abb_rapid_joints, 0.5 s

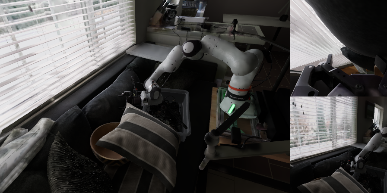R joints -25 79 31 -86 118 114 111, 756 188 303, 76 63 15, -14 39 -91, 88. Camera 219 1042 1080, 29 -75 -59, -93 -36 0
MoveAbsJ [-24.6,78.8,30.6,-86.0,118.2,114.3,111.0], vmax, fine, tool0;
g_MoveTo 87.8;

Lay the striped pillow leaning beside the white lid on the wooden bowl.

MoveAbsJ [-25.5,78.8,30.5,-87.4,117.7,113.6,110.3], vmax, fine, tool0;
g_MoveTo 87.3;
